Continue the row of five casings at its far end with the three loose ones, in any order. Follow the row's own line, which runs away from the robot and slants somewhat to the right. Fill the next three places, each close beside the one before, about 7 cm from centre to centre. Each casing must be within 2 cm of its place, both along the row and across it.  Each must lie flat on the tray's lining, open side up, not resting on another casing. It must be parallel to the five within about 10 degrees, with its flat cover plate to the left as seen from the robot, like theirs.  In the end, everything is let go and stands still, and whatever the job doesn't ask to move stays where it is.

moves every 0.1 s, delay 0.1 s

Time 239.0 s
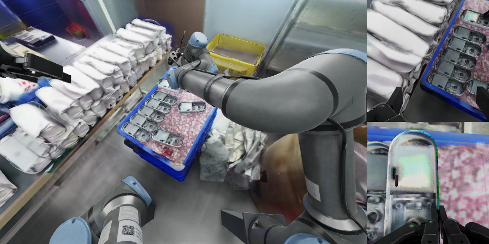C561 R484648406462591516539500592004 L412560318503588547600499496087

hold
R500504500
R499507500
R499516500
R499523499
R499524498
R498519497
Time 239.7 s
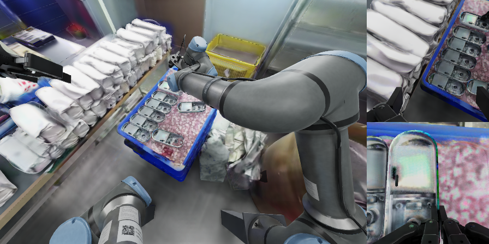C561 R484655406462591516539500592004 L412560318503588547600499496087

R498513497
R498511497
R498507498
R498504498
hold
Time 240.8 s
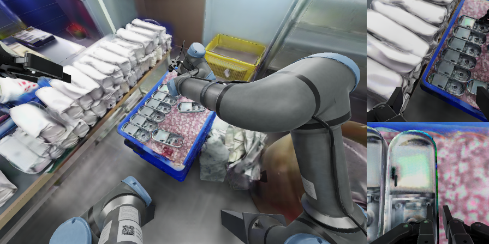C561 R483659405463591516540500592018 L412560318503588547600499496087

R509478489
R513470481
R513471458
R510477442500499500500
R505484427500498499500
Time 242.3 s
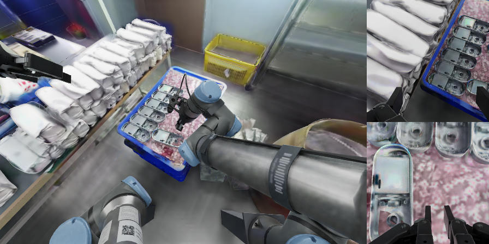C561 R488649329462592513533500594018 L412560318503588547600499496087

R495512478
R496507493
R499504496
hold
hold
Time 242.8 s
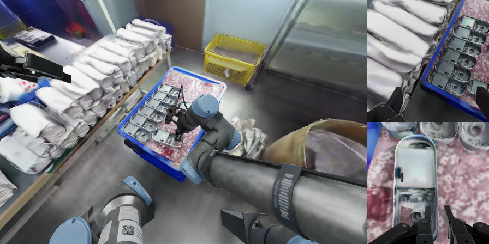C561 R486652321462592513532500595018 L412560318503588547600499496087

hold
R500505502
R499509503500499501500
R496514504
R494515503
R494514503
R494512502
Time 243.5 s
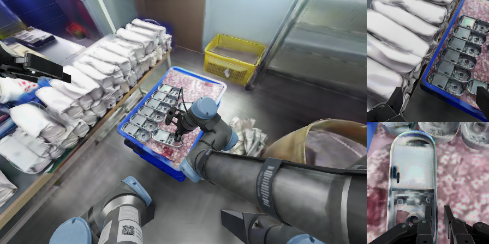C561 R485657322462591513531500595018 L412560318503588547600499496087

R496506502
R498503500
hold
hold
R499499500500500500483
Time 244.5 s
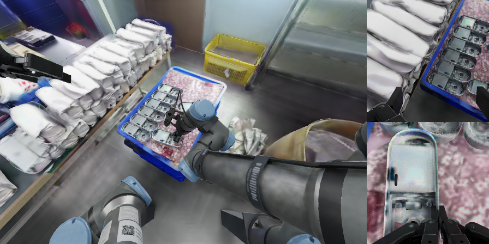C561 R484659322462591513531500595005 L412560318503588547600499496087

R500472501
R500466502
R503466526
R505472550
R508483572500502500496
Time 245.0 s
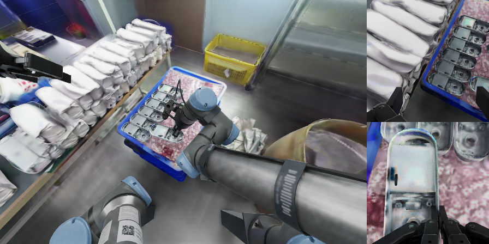C561 R484647327462591513531500595005 L412560318503588547600499496087

R508490575
R509497579500503500496
R509499579
R509502579500503500496
R509502578
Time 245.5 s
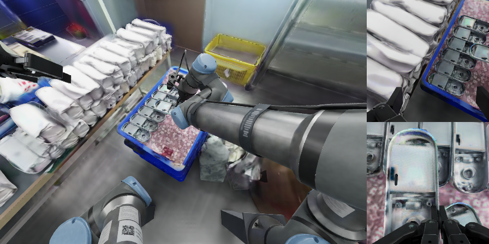C561 R487643362462591514534500594005 L412560318503588547600499496087

R509504578500503500496
R509505578500503500496
R509508578500503500496
R509509578
R509511573499501500496
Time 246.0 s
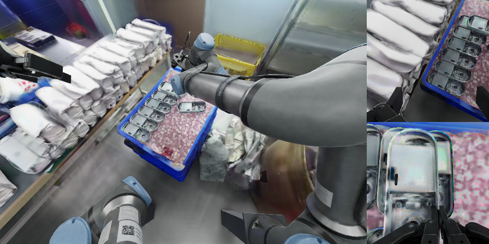C561 R490644397462591516538499592005 L412560318503588547600499496087

R508513567
R506513547
R505511531
R503507512
R502504506
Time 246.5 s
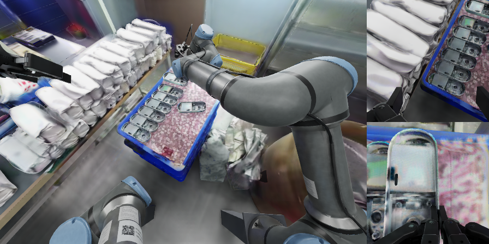C561 R492648420463591516539500592005 L412560318503588547600499496087

R501502500
R501502500
R501502500
R501502500
R501502500
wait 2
R501504500500501500496
R501508499
R501516499
R500522499
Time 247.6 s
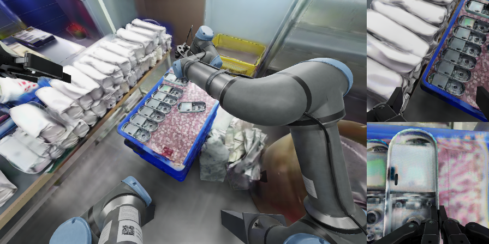C561 R492650421463591516540500592005 L412560318503588547600499496087

R499522499
R498518498
R498513497
R497510497
R498505498
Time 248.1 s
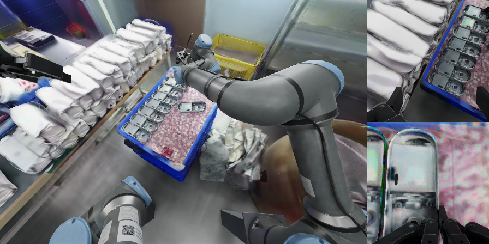C561 R492658420463591516540500592005 L412560318503588547600499496087

R498502499
hold
hold
R499501500500501500514
R500500501500501500514
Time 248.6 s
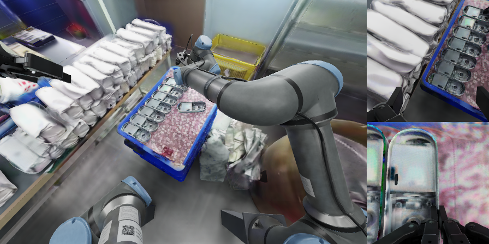C561 R492659420463591516540500592005 L412560318503588547600499496087

R502495500500500500514
R504490499
R511478493
R517468488
R526467470501493500500
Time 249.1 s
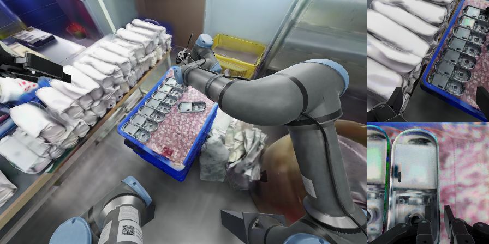C561 R495654417463591516540500592018 L412560318503588547600499496087

R531471457501487500500
R534481445501481500500
R532486444500480500500
R530496441500478500500
R529500440500478500500
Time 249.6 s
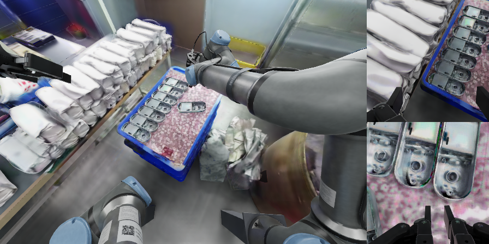C561 R507647397461592507518500598018 L412560318503588547600499496087

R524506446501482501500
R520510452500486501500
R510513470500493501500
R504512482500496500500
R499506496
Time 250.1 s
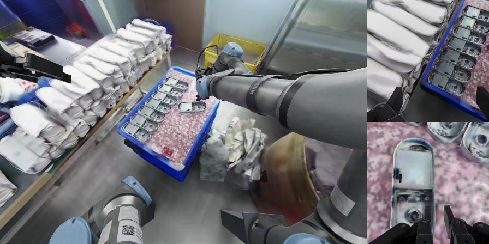C561 R516651376459591497495501600018 L412560318503588547600499496087

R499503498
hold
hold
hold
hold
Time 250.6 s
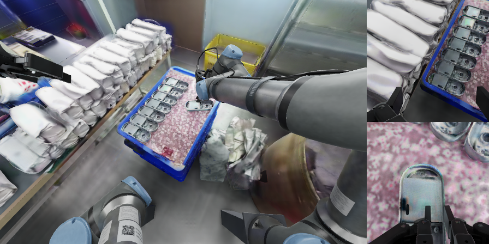C561 R516653375460591497494501600018 L412560318503588547600499496087

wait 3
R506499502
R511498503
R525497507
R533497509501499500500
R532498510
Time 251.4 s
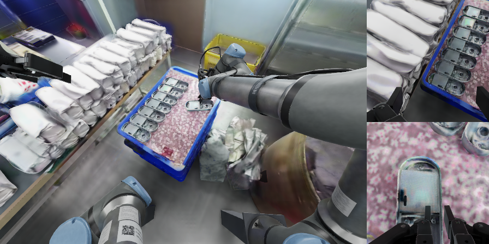C561 R523652377460591497494500600018 L412560318503588547600499496087

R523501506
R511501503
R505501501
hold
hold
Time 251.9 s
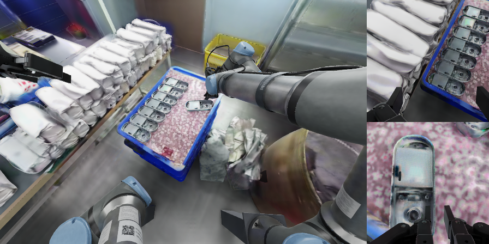C561 R528652379460591498493499600018 L412560318503588547600499496087

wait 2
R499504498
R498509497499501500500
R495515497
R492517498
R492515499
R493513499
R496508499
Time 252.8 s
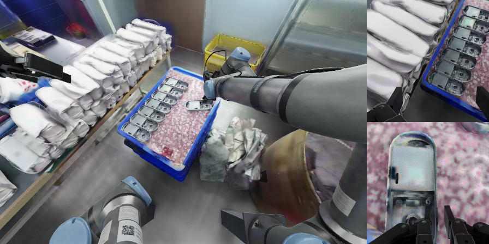C561 R526658378460591498494500600018 L412560318503588547600499496087

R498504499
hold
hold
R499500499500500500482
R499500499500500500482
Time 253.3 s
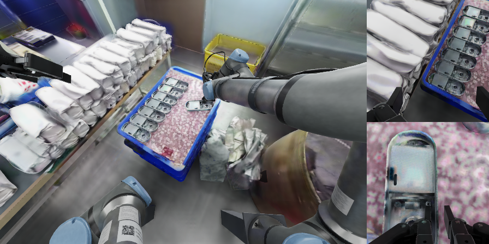C561 R526659378460591498494500600018 L412560318503588547600499496087

R499500499500500500483
hold
R500492500
R500485500
R500473500
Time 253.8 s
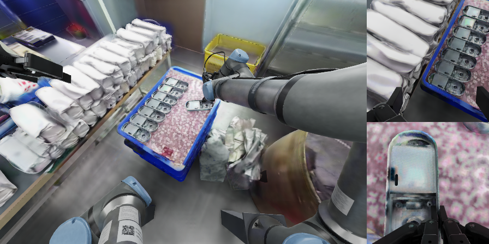C561 R526658378460591497494500600005 L412560318503588547600499496087

R500466501
R492464521500503501496
R484468540500506501496
R476479559500511500496
R474490562500515500496
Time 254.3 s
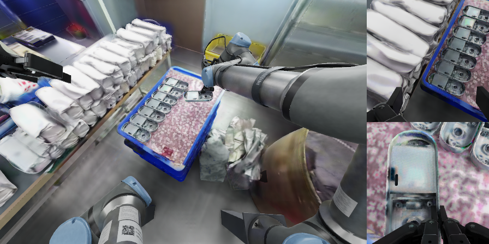C561 R522645387459591499499500600005 L412560318503588547600499496087

R472498566500518500496
R473501565500519500496
R473505565499519500496
R473507565499519500496
R475511560499516500496
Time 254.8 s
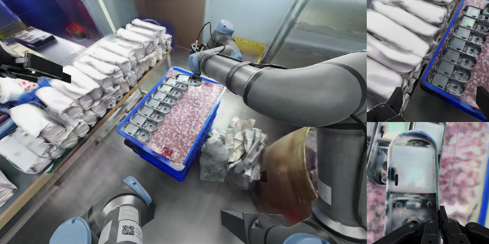C561 R510644416461591510527500596005 L412560318503588547600499496087

R476514555500512500496
R484514539500506500496
R489512526
R496507510
R498504505
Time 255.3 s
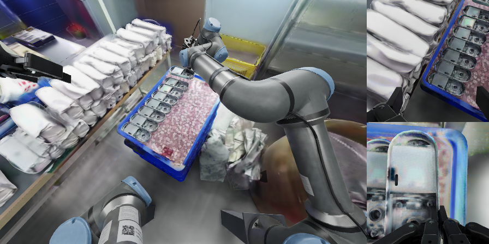C561 R501649436462591516539501592005 L412560318503588547600499496087

hold
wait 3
R500504500500501500496
R500507499
R500515499
R499521499500501500496
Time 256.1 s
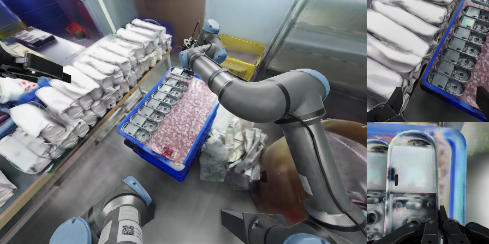C561 R501651436462591516540501592005 L412560318503588547600499496087

R499522499
R499518498
R499512497
R499510497
R499506498
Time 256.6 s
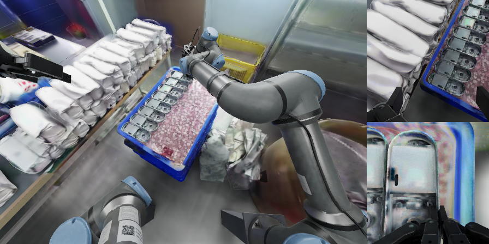C561 R501658435463591516541501591005 L412560318503588547600499496087

R499502500
hold
hold
hold
R501500500500500500516
R501500501500500500516
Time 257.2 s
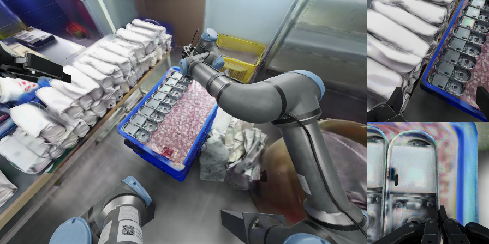C561 R501659435463591516541501591004 L412560318503588547600499496087

R503495500500500500516
R505489499500500500506
R511473493
R515459490
R514443478
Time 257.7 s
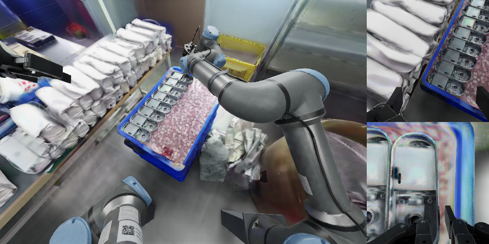C561 R503654434463591516541501591020 L412560318503588547600499496087

R510436469
R504438462
R499445463
R498463473
R498475481
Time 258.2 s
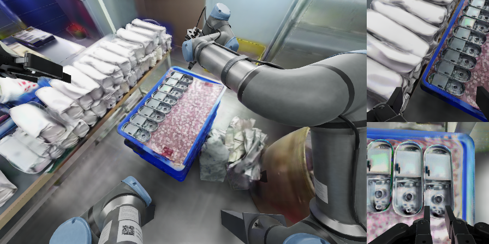C561 R505627419463591516541501591020 L412560318503588547600499496087

R499488492
R499494496
hold
hold
hold
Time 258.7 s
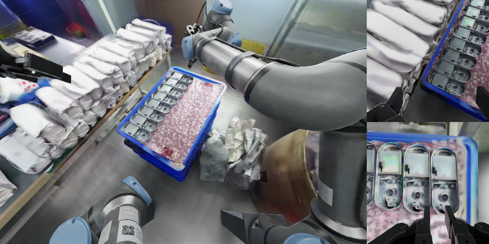C561 R505625417463591516541501591020 L412560318503588547600499496087

hold
hold
hold
hold
hold
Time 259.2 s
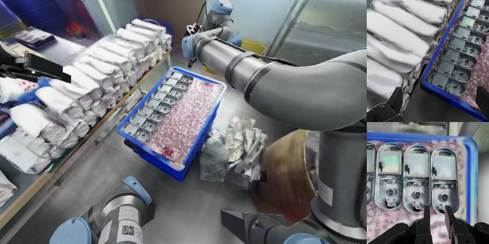C561 R505625417463591516541501591020 L412560318503588547600499496087

hold
hold
hold
hold
hold
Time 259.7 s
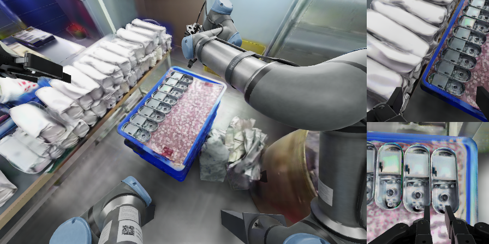C561 R505624417463591516541501591020 L412560318503588547600499496087

done
